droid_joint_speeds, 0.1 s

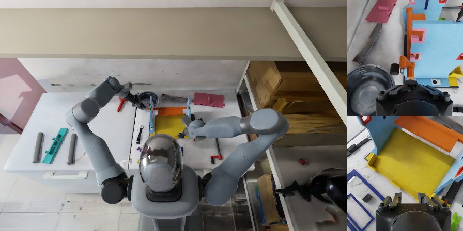R joints 81 55 -117 130 138 -17 24, 400 -78 103, 36 27 -89, 60 -80 0, 37. L joints 118 62 -52 -63 -88 -8 66, 598 173 139, 2 -57 -82, -100 -3 -1, 0. Camera -174 -43 1177, 56 1 -83, 1 -100 -1

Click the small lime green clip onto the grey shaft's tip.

[0.00, -0.18, -0.22, 0.14, 0.18, 0.36, 0.37, 0.64, 0.00, 0.00, 0.00, 0.00, 0.00, 0.00, 0.00, 1.00]
